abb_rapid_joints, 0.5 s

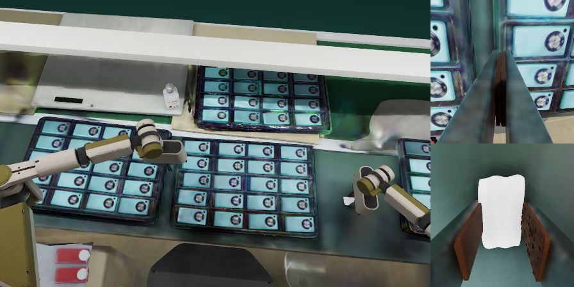R joints -27 32 -90 -107 -68 -56, 467 -515 17, 1 -4 -100, -100 -2 0, 31. L joints 10 63 -92 -83 79 -66, 491 173 152, 1 -12 -99, 2 -99 12, 0. Camera 70 -13 1261, 43 3 -90, 9 -100 1
T_ROB_R: MoveAbsJ [-26.7,31.8,-90.0,-107.0,-68.5,-55.5], vmax, fine, tool0;
T_ROB_R: g_MoveTo 30.5;
T_ROB_L: MoveAbsJ [10.3,62.9,-92.4,-83.3,79.1,-66.2], vmax, fine, tool0;
T_ROB_L: g_MoveTo 0.0;

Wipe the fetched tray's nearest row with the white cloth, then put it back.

T_ROB_R: MoveAbsJ [-26.7,31.7,-89.9,-106.6,-68.2,-56.3], vmax, fine, tool0;
T_ROB_R: g_MoveTo 52.1;
